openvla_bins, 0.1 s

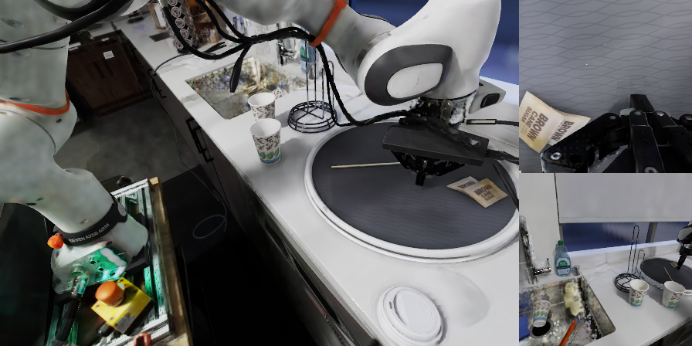R 349 13 547, 25 71 66, -78 -25 57, 0. Camera 676, -16 -72 -67

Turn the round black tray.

130 129 128 128 128 128 0
